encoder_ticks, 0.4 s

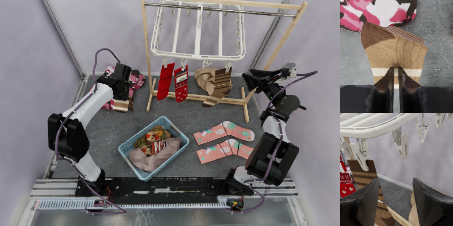R joints -33 78 49 71 -60 39, 366 -347 384, 77 53 34, 58 -82 -3, 47. L joints -19 95 85 -45 -20 -8, 397 224 184, 61 15 -78, -1 -98 -19, 5. Camera -193 1 891, 57 -2 -82, -1 -100 2
1677,2939,2608,2856,1371,2496,47,1834,3131,3015,1537,1818,1954,5

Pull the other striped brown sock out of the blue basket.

1676,2931,2607,2850,1371,2493,48,1834,3129,3015,1537,1818,1954,0
